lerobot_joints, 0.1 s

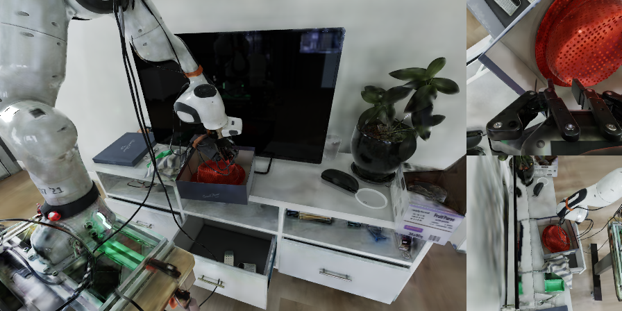R joints -7 25 -10 -135 76 171 -68, 481 -207 656, 30 1 -95, 35 93 12, 32. Camera -185 -631 1190, 72 43 -55, 48 -88 -7
{"j1.pos": -6.6, "j2.pos": 25.3, "j3.pos": -10.3, "j4.pos": -134.7, "j5.pos": 76.0, "j6.pos": 171.0, "j7.pos": -67.5, "grip.pos": 36}

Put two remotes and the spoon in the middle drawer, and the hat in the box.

{"j1.pos": 3.7, "j2.pos": 19.5, "j3.pos": -12.5, "j4.pos": -141.2, "j5.pos": 64.5, "j6.pos": 172.9, "j7.pos": -53.3, "grip.pos": 37}
